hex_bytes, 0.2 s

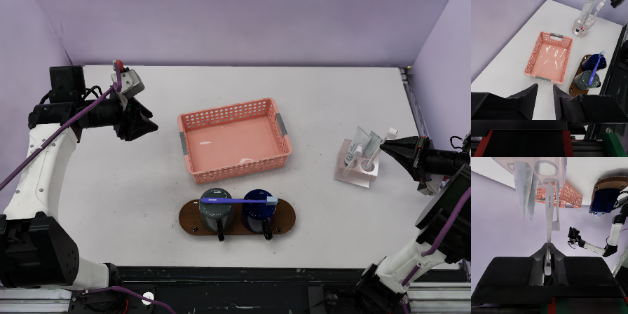R 352 742 473, -73 51 46, -48 11 -87, 8. L -203 687 518, 80 41 43, 48 0 -88, 34. Camera 952, -1 86 52, 100 1 0

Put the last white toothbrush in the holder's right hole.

855808832800800800FFF8008008008008008009BF
